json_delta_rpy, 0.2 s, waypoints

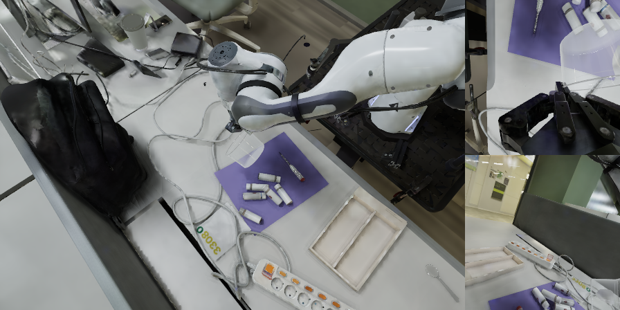R 470 -270 176, -18 8 -98, 98 9 -17, 4. Camera 835 95 983, -29 -35 -89, -75 66 -1

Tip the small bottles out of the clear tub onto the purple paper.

{"arm": {"position": {"x": 7.0, "y": -40.5, "z": 4.1}, "rotation": {"roll": -10.5, "pitch": -1.9, "yaw": 2.3}, "grip": 0.00}}
